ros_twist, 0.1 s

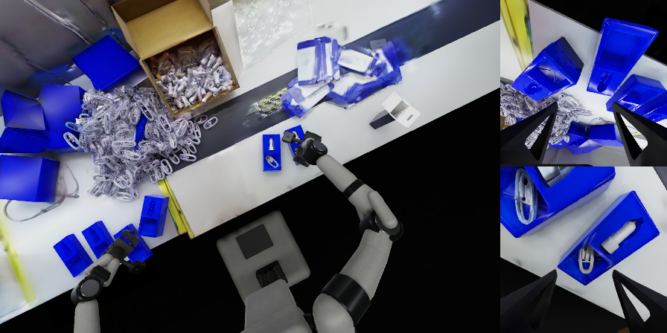R 436 -390 63, 0 2 -100, 62 -79 -2, 89. L 421 400 119, 33 -3 -94, -35 93 -15, 89. Camera 380 -109 1079, 10 -5 -99, -44 -90 0

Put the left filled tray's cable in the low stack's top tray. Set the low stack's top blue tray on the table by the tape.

right_twist: {linear: {x: 0.000, y: 0.000, z: 0.000}, angular: {x: 0.00, y: 0.00, z: 0.00}}
right_gripper: {position: 0.089}
left_twist: {linear: {x: -0.093, y: 0.037, z: -0.073}, angular: {x: 0.15, y: 0.14, z: -0.25}}
left_gripper: {position: 0.089}
